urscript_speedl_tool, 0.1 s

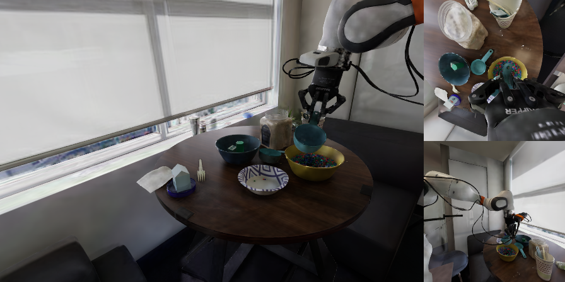R 315 230 673, -12 99 12, 89 16 -43, 21. Camera 406, -3 39 92, 100 7 0

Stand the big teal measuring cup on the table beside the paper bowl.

speedl(in_tool([-0.026, -0.013, 0.001, 0.01, -0.04, 0.12]), a=5)
rq_move(254)
